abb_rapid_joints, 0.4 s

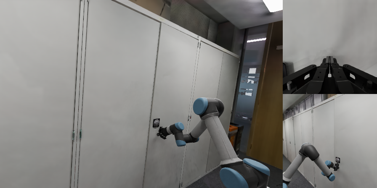R joints -194 -50 107 -201 -77 81, 762 3 125, 82 3 -57, -57 -2 -82, 1. Camera -175 969 638, 80 -60 -9, -59 -80 10
MoveAbsJ [-194.3,-50.3,107.5,-201.2,-76.6,80.5], vmax, fine, tool0;
g_MoveTo 1.4;

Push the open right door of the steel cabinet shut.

MoveAbsJ [-194.1,-49.8,106.4,-200.7,-76.8,80.7], vmax, fine, tool0;
g_MoveTo 0.2;
